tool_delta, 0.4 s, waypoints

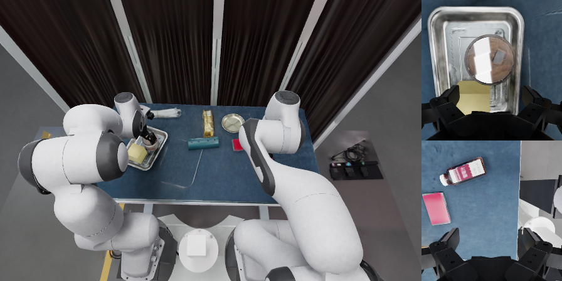R 219 821 416, -1 100 -3, -5 -3 -100, 85. L -323 1005 575, 1 100 -1, 93 -1 -37, 85. Camera 1116, 1 87 50, 100 -1 0

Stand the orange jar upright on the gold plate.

L515499546500500500501
